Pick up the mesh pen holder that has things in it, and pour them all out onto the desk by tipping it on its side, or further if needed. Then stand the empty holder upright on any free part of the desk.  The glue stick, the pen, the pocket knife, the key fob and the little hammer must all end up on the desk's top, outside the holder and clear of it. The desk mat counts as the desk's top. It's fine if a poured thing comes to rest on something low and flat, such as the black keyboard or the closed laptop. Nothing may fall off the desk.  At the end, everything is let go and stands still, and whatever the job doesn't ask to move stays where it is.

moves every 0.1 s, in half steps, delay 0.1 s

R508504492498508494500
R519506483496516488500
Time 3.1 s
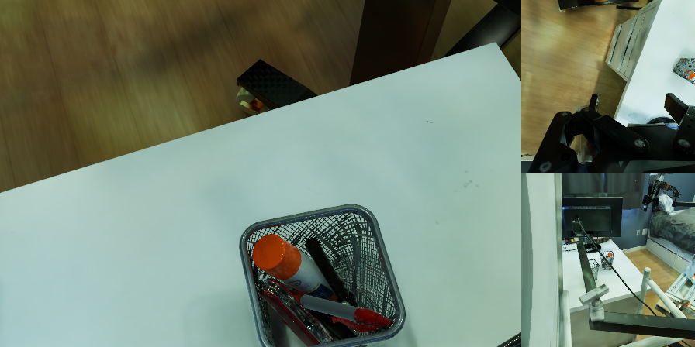C562 R461558364512599490561485422088e554455421

R533514469495528478500
R543518459493538470500
R550524454493542466500
R550526452493544464500
R550530452493544464500
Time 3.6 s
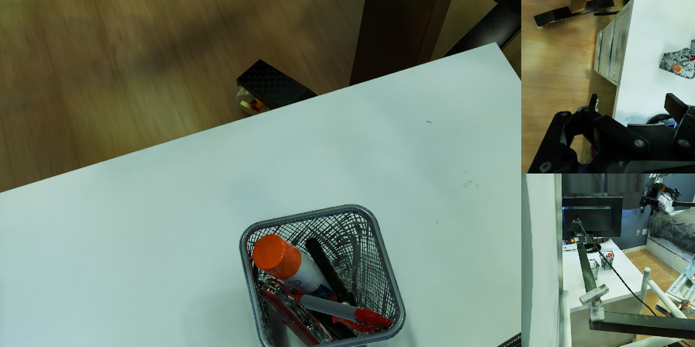C562 R466561360521596484546475415088e552455420

R550534452493546462500
R552538452493546462500
R552540452493546462500
R552542454493546462500
R550544454493546462500
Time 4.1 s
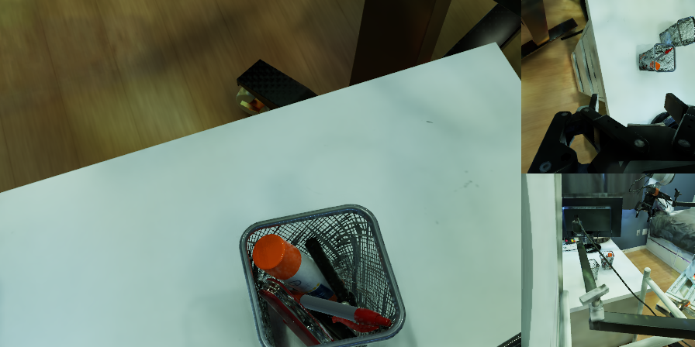C562 R476568350537588469510463408088e547455415

R548548454493546464500
R544552451493548464500
R542558451493548466500
R540562451495548466500
R540568453495548466500
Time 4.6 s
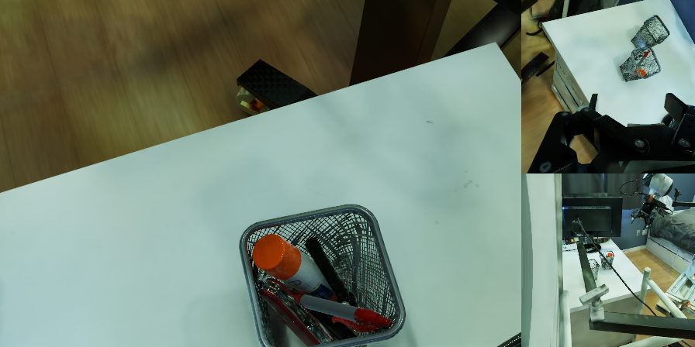C562 R486578340546575453475460412088e542456411

R538570453495548466500
R538574453495548466500
R536576453497548466500
R536580451497546468500
R534582451497544468500
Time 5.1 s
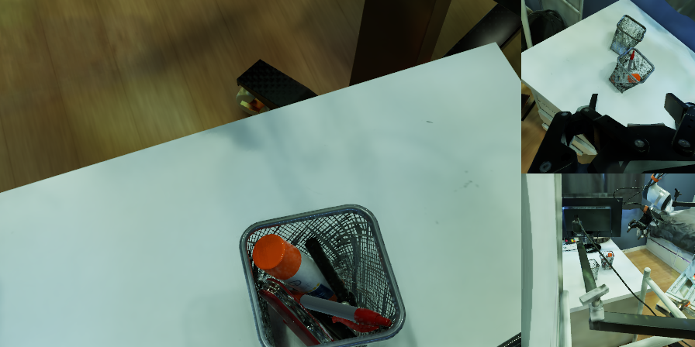C562 R494589332546563437445465424088e537459404

R523562465497530478500
R521564467497530480500
R519566463495534478500
R517552469497528482500
R521560469495528478500
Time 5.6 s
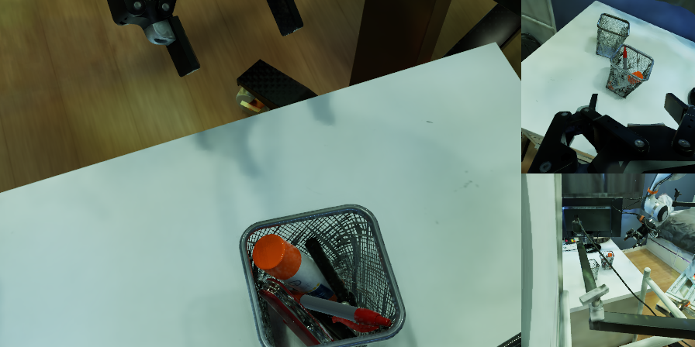C562 R499602324539553425422476443088e528464394

R523566463493532476500
R517552467493526480500
R519560467493526478500
R515558467493526478500
R509554464491528480500
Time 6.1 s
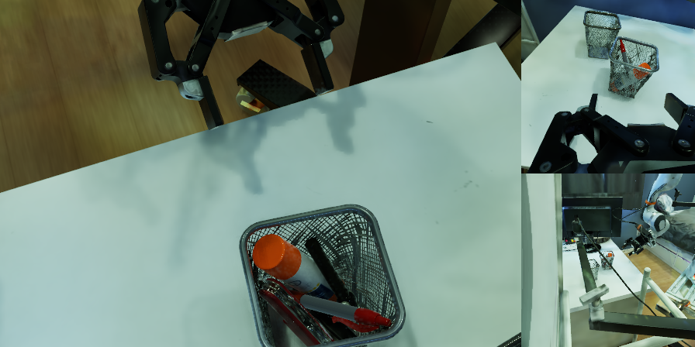C562 R504613319532547418410487458088e522471386

R503542470492520486500
R497536474492516488500
R493530476492516490500
R491524476492516490500
R493522478494514492500
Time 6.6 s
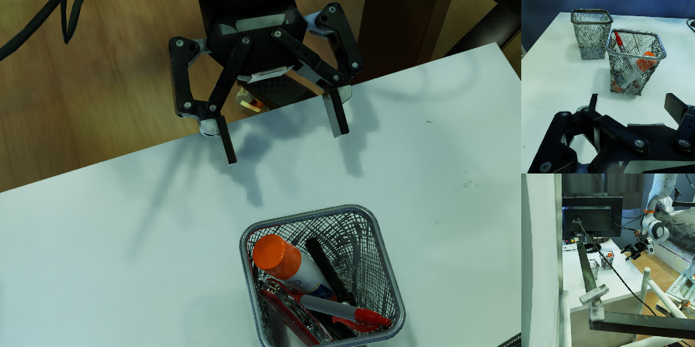C562 R506621316526543414405495468088e517478380

R493520480494512492500
R493516482494512494500
R491516482492512494500
R493514484492512494500
R490512486494510494500
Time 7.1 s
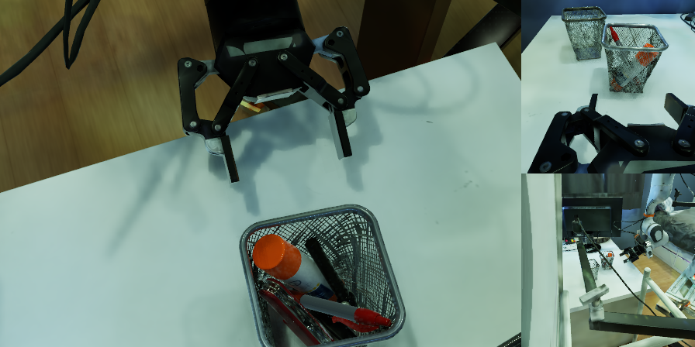C562 R507625313523541412403499475088e514482377

R490508488494508496500
R490502490494506498500
R490498490494506500500
R490496492496504500500
R490496492496504500500
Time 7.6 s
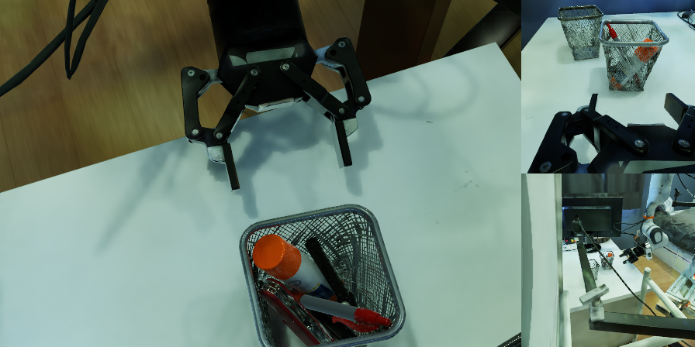C562 R507627313521540411403501478088e513484376

R490496492496504500500
R492496494
R494498496
hold
hold
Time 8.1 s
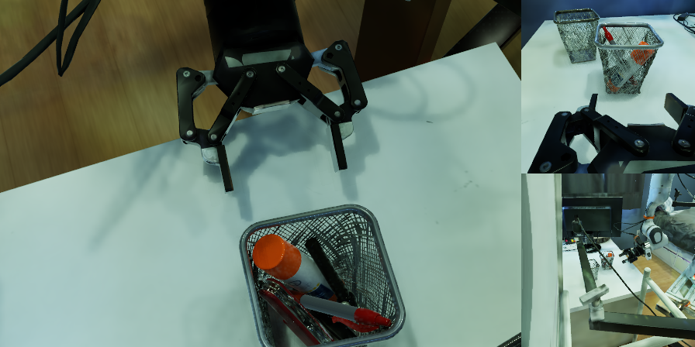C562 R506626312520538410402501479088e512484376

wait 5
R502514494
R502528486
R505542470
R507554458
R510550446
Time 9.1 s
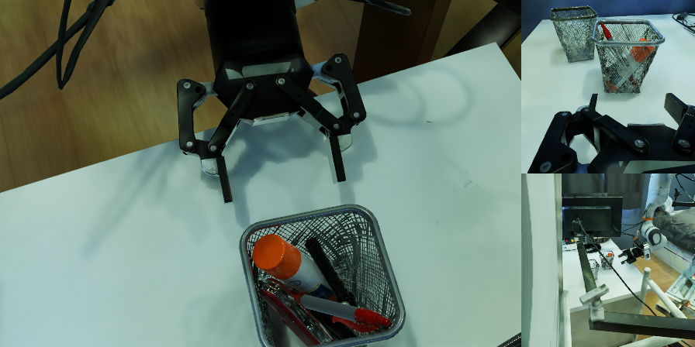C562 R506628310519538409402501480088e511486375

R512546440
R514534444
R512524450
R509518460
R507514466506498502500
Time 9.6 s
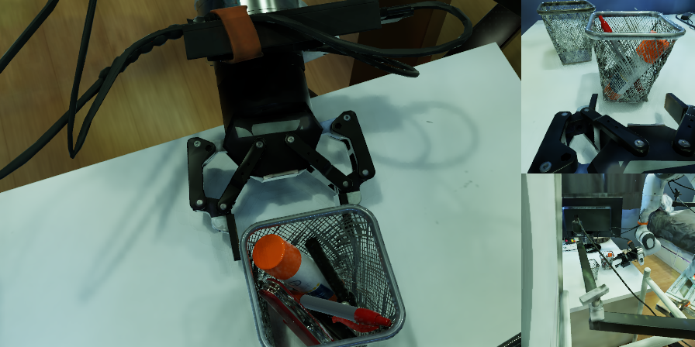C562 R508634299519535408402501480088e509493369

R507510470506500500500
R507510470508500500500
R509510470508498500500
R511510470508498500500
R511508470508498500500
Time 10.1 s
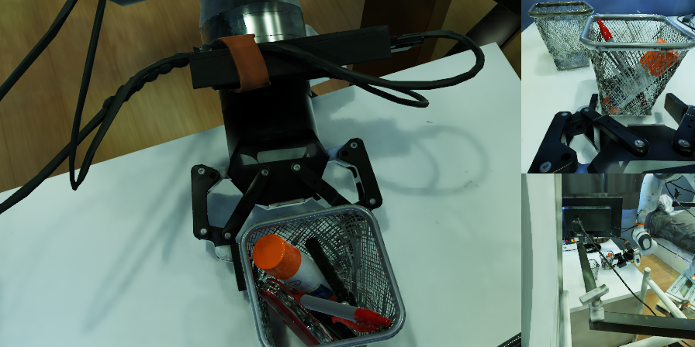C562 R508634294518535408402500481088e511494368

R511508470508498498500
R509510478508498498500
R504510488508500498500
R502512496508500498500
R502512500508500496500
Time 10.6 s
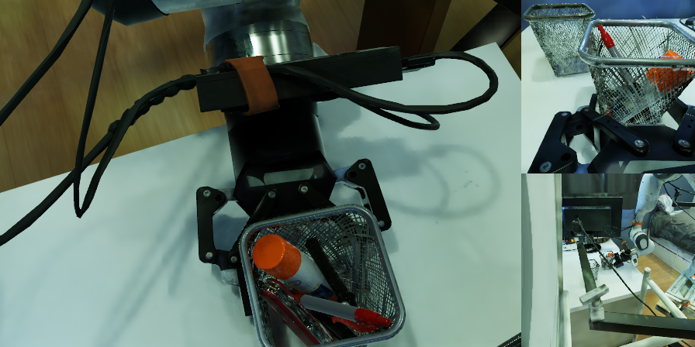C562 R510634289518535408402499480088e512495366

R502510502508500498500
R502510500508500498500
R502506500506500498462
R504504498504498498462
R502500500502498498466
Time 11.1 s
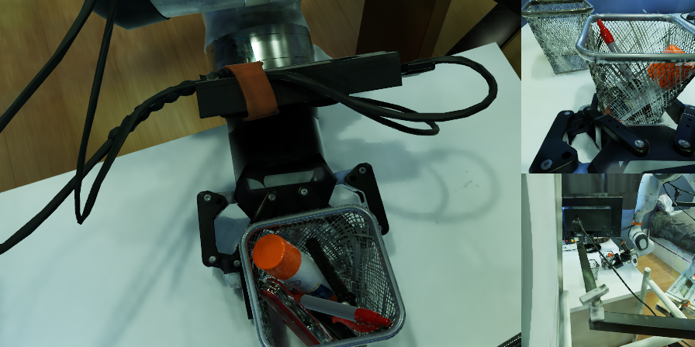C562 R510635289518537409402500480080e512495366

R498500502502500500475
R498500504500500500475
R498500504500500500475
R498500504
R498498504
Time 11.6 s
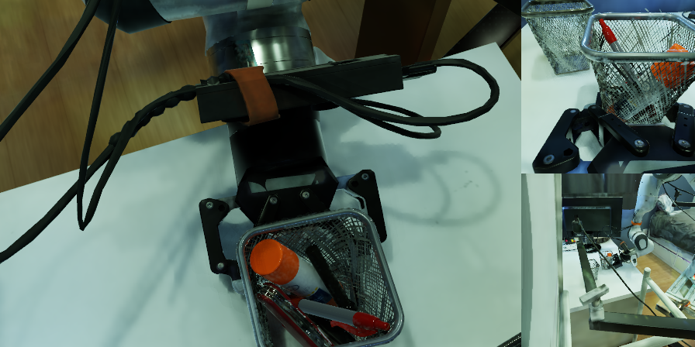C562 R510635288519538409402501480076e513495365

R498498504
R498498504
R502482506500496500490
R504466508500492500490
R510452512500476500490
R518438515500462500490
R520436513498454500490
R518438509496450500490
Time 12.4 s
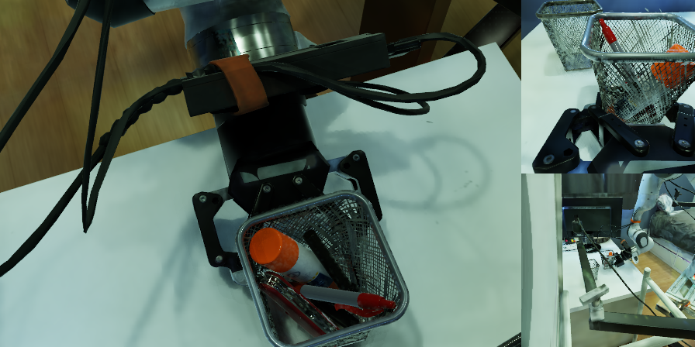C562 R511633291529539413405502469076e513493366

R520448505496448500490
R522458505494448500490
R520466499494464498490
R516472495492478496490
R516476495492488496490
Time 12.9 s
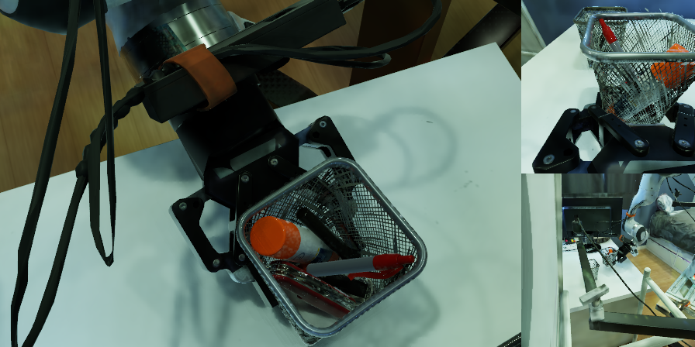C562 R512628294551542425417501445076e514490368

R518478495492492496490
R516480495492494496490
R514478494492494494490
R512482494492496496490
R506486496494498498490
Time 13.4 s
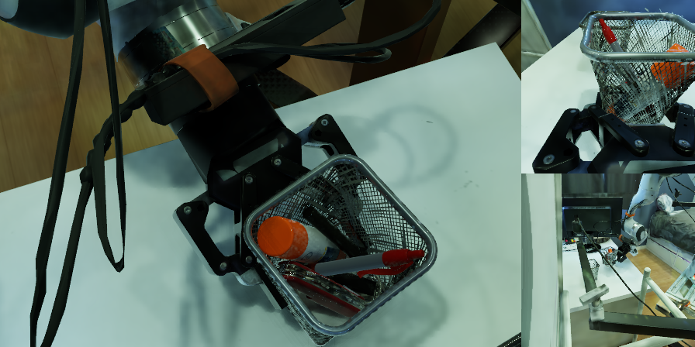C562 R513627293554540426419501441076e514490368

R500492498
R498496500
R498496500
R498498502
hold
R500498502506498492490
R504496504513496482490
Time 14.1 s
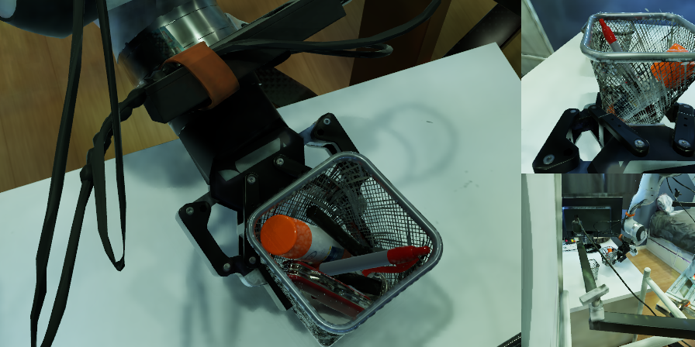C562 R514625293556538426420501440076e513490368

R508494504523492471490
R508492502531492465490
R508492502537490461490
R508494500539490461490
R508496500543492461490
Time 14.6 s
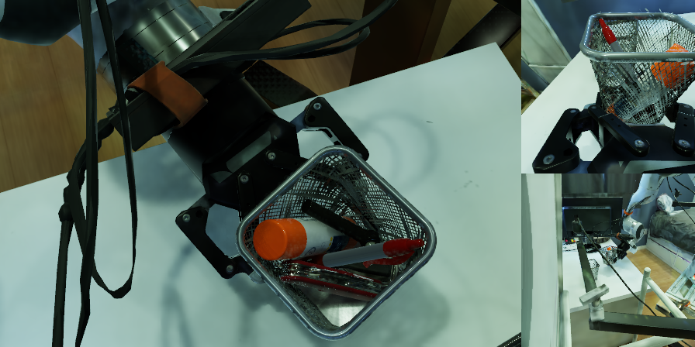C562 R516622295566538435426524438076e513490369

R508498500545494464490
R510502498547496466490
R512504498547496466490
R512508496549498468490
R510512494551500470490
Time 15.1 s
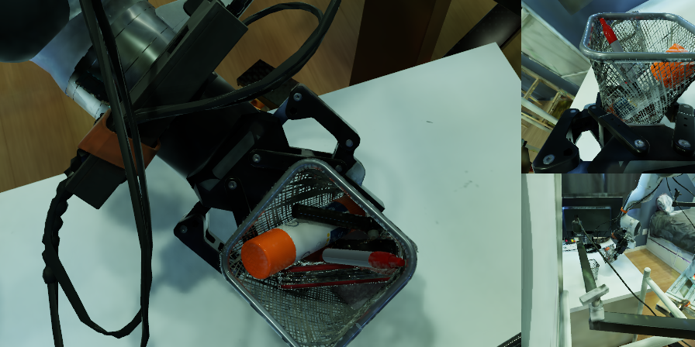C562 R517619297577537448437556446076e513491368

R508514494551502472490
R508514494551504472490
R508514492551506472490
R506514492551508474490
R504514492551510476490
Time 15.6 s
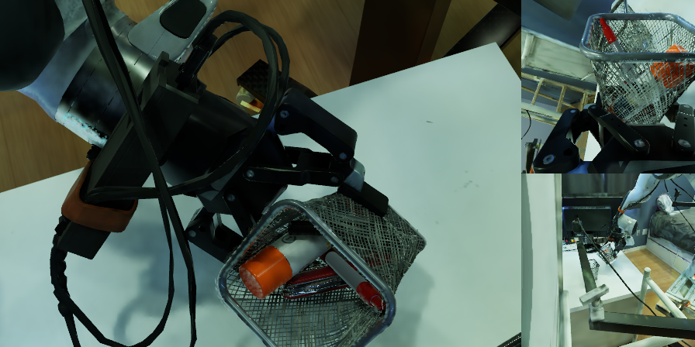C562 R518619297583537458449580469076e513493366

R504514490551512476490
R504512490551514478490
R504512490551516478490
R504508490547516480490
R502506490545516480490
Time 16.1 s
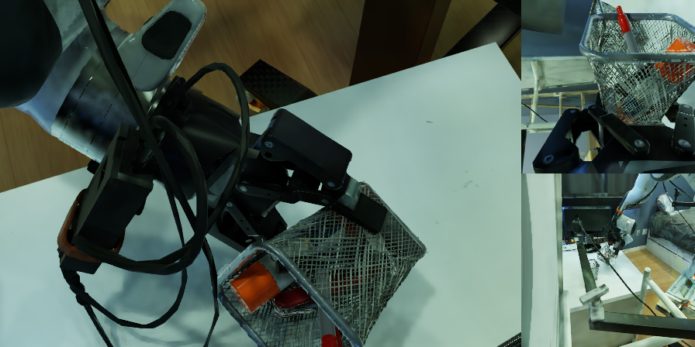C562 R518620297585537461460592501076e514495365

R504498490543516479490
R504494490543516481490
R510488494541516483490
R516480499541516483490
R526470505539516483490
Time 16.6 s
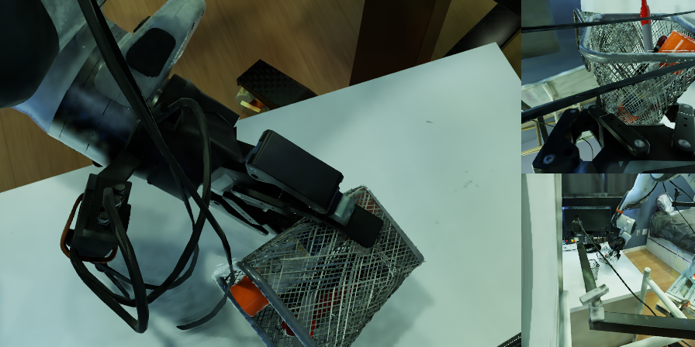C562 R518619298585536462474592529076e515494364

R536462511539516483490
R545456520537518483490
R551452526537518481490
R553450528535518477490
R551452528533518475490
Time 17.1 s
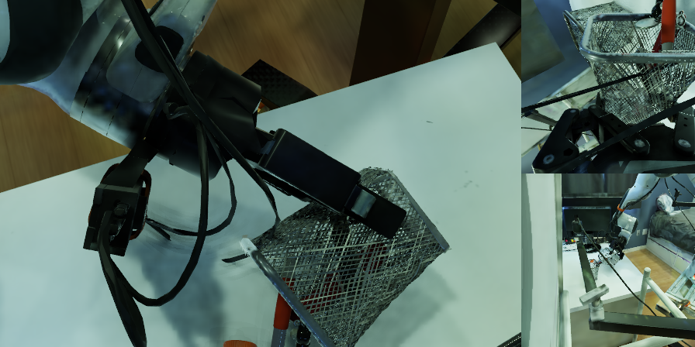C562 R523615301586535463488585552076e517490365

R545460524529516475490
R539468517525516477490
R534476511521514481490
R522484503514512486490
R518488499512512488490
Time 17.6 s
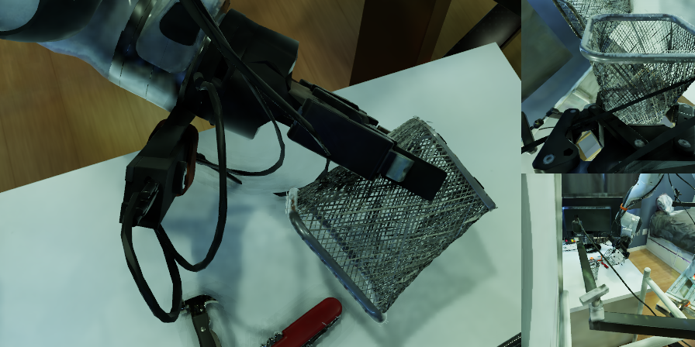C562 R531609306589527463504575566076e519486368

R514488496512512486490
R516488499514512486490
R514488498514512486490
R512490496521514485490
R510490496527514481490
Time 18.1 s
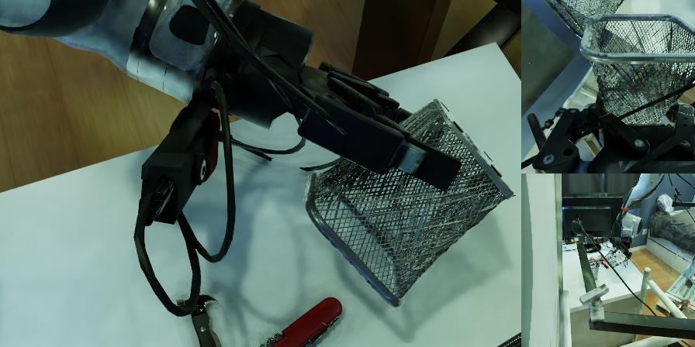C562 R534607308590523463512568572076e519486368

R506492494520514487490
R502496492512510492490e510498492
R500498490506510496490e510498492
R500500488504508498490
R504504486502506500490
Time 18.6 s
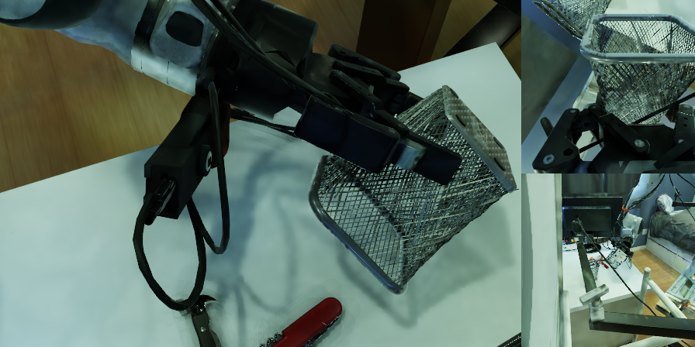C562 R534606309590520462520560578076e519486368

R506506486
R506506488
R504506494
R500506498
R496506500
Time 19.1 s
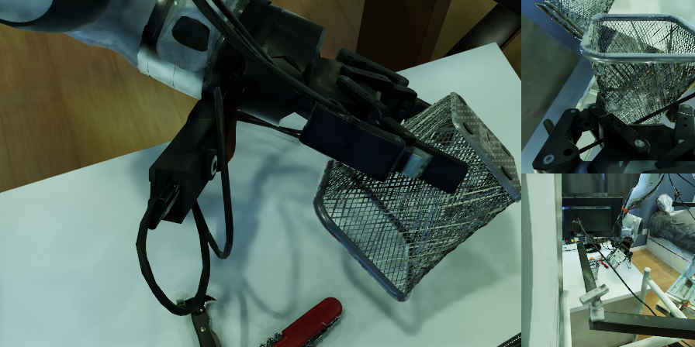C562 R535606308590519460522559578076e520486367

R496504500
R496504500
R498504500
hold
hold
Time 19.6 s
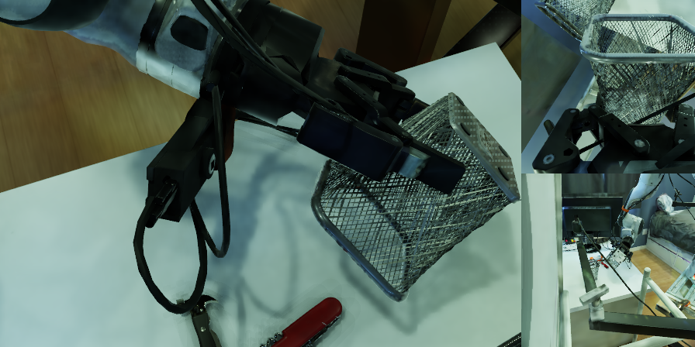C562 R535606308590520460522559578076e521486367

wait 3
R502494506492498504490
R502488514482496507490
R503480524467492515490
R501472532457490519490
R499472528441486526490
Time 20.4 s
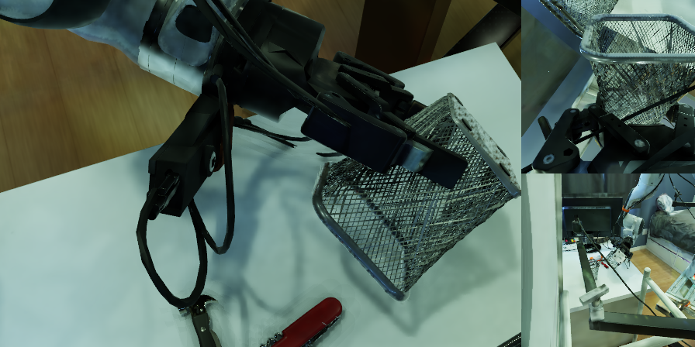C562 R535606309589520460518566573076e521485367

R497474524429482534490
R499480520413478541490
R501484516402474547490
R504488514392472550490
R504490512384470554490
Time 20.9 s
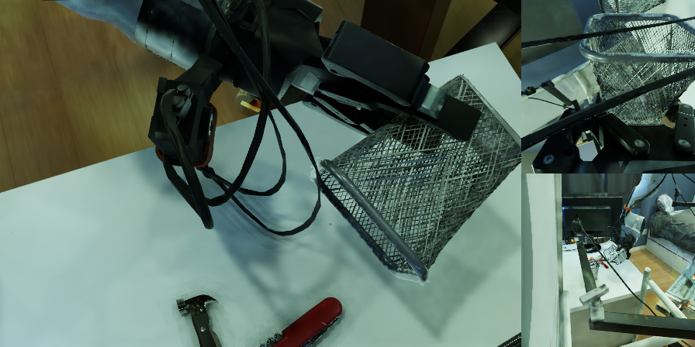C562 R534603310589520459494595532076e520483369

R504490512380468556490
R502490512376468556490
R502488512380468556490
R502488512384470554490
R502488512396472548490
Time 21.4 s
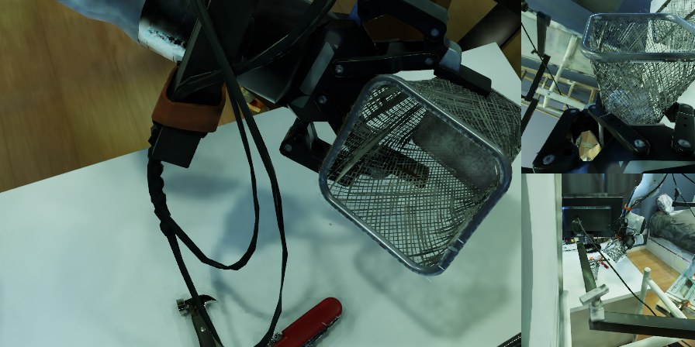C562 R535603311589520459461581456076e519483371

R502488512404474545490
R502494514428486544490
R501500516448498544490
R503506518461508543490
R505504516467514543490
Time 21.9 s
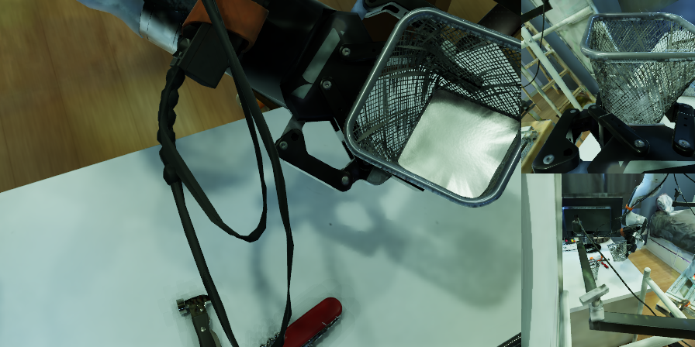C562 R535605312586525457450536421076e519481373

R505520516469518543490
R505536516471518543490
R508558514477514533490
R510574512483508523490
R508582508487506516490
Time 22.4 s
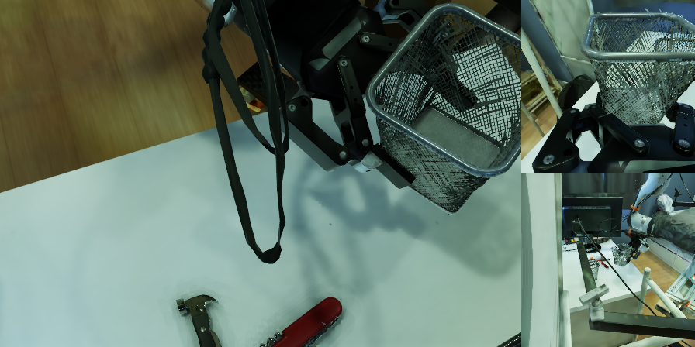C562 R535613314573537442436508424076e521477376

R504566502492502510490
R502566498494500504490
R498562494
R494560488
R494548488
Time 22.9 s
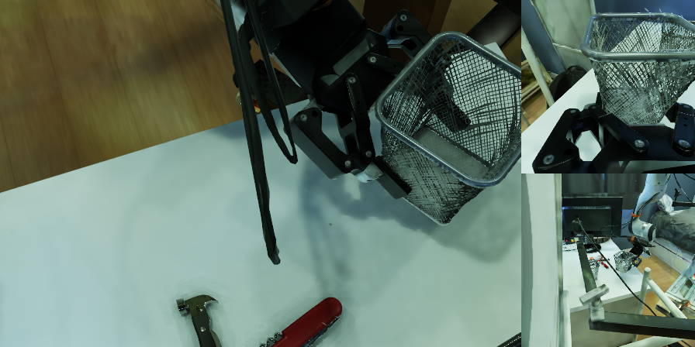C562 R536623316570539440434502425076e518483371

R494544488
R494538490
R494534490
R494532490
R496524490
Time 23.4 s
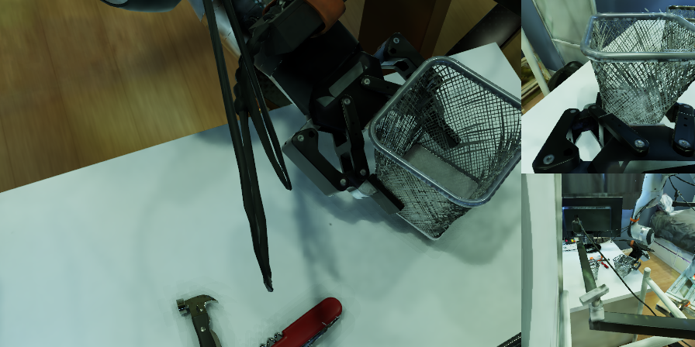C562 R536629316570539440434502425076e516488368

R496524490
R496522490
R496524490
R496522490
R496518492
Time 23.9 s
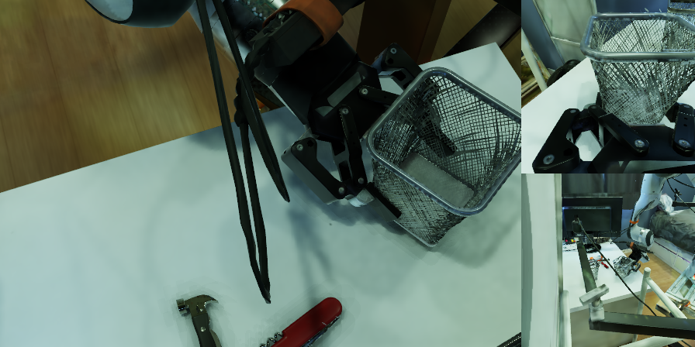C562 R536633316570539440434502425076e514491367

R496514492
R496510492
R496508492
R496506492
R496504496
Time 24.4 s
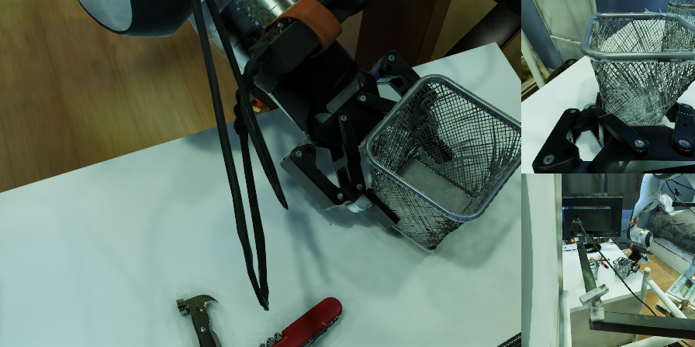C562 R536635315570538440434501425076e513493366

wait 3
R502496500
R502496500
R502496500
R502496500
R502496500
R502496500
hold
R502498502500500500514
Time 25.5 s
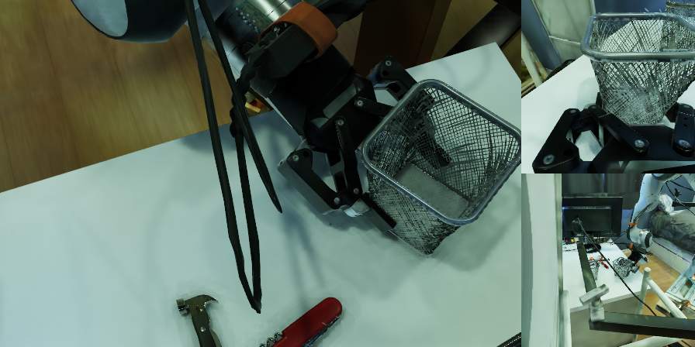C562 R535635315570538439434501425076e512494366

R502498502500500500513
R502498502500500500513
R500500502500500500505
hold
hold
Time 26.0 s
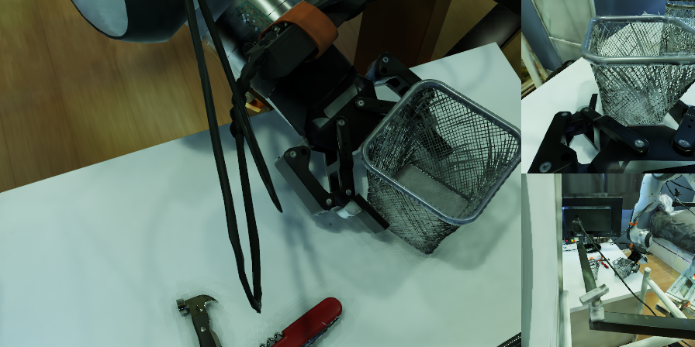C562 R535635315570537439434501425089e512494366

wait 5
R492500512
R481500519
R461494539
R444486554
R436482560500500500500
R430462558504516502500
R430444554506530506500
